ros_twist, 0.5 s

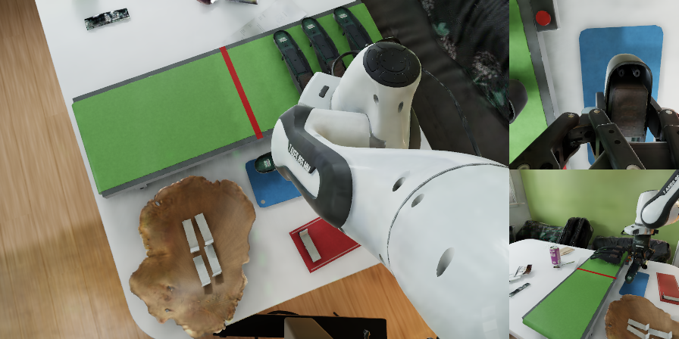R 543 26 97, 1 1 -100, -95 -30 -2, 40. Camera 298 178 854, 24 0 -97, 5 -100 1

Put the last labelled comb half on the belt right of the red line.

twist: {linear: {x: 0.043, y: 0.045, z: 0.097}, angular: {x: 0.00, y: 0.01, z: -0.95}}
gripper: {position: 0.000}
